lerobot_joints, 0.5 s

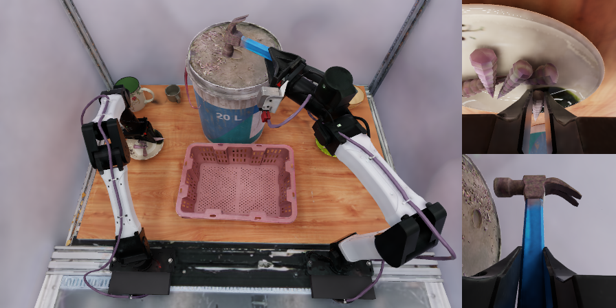R joints 27 79 79 10 -26 -80, 389 -68 484, 60 78 16, -2 -19 98, 25. L joints 13 142 119 -69 9 -75, 461 350 18, 0 -17 -99, 100 -3 0, 14. Camera -175 5 968, 51 3 -86, 2 -100 -2
{"right_j1.pos": 26.6, "right_j2.pos": 78.7, "right_j3.pos": 78.6, "right_j4.pos": 10.2, "right_j5.pos": -25.8, "right_j6.pos": -80.4, "right_grip.pos": 28, "left_j1.pos": 13.4, "left_j2.pos": 142.1, "left_j3.pos": 119.1, "left_j4.pos": -68.7, "left_j5.pos": 9.4, "left_j6.pos": -74.8, "left_grip.pos": 16}

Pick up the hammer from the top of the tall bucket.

{"right_j1.pos": 26.6, "right_j2.pos": 78.7, "right_j3.pos": 78.6, "right_j4.pos": 10.2, "right_j5.pos": -25.9, "right_j6.pos": -80.4, "right_grip.pos": 0, "left_j1.pos": 13.3, "left_j2.pos": 136.1, "left_j3.pos": 117.1, "left_j4.pos": -68.4, "left_j5.pos": 9.3, "left_j6.pos": -74.6, "left_grip.pos": 0}
